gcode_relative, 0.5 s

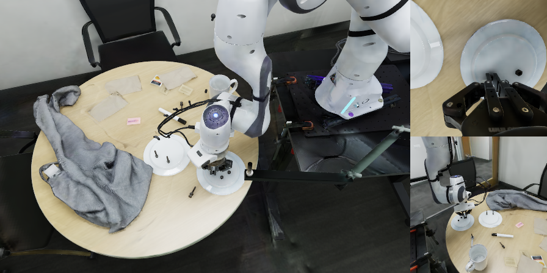R 450 123 28, -1 0 -100, -95 31 0, 12. Camera 546 524 925, -9 -53 -85, -99 16 0

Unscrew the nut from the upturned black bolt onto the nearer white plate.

G91 G1 X0.0 Y0.2 Z0.1 A0.0 B0.0 C0.0 S0.1
